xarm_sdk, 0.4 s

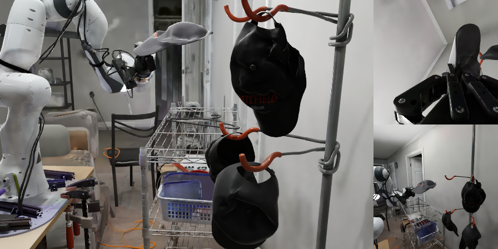R 388 201 387, 21 -83 51, 53 -34 -78, 7. Camera 575 -1095 417, -3 97 -23, 100 4 0
arm.set_servo_cartesian([387.5, 200.5, 386.7, -56.9, 21.7, -152.0])
arm.set_gripper_position(67)

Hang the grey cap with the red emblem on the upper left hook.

arm.set_servo_cartesian([427.7, 116.6, 471.2, -55.3, 29.9, -164.5])
arm.set_gripper_position(0)
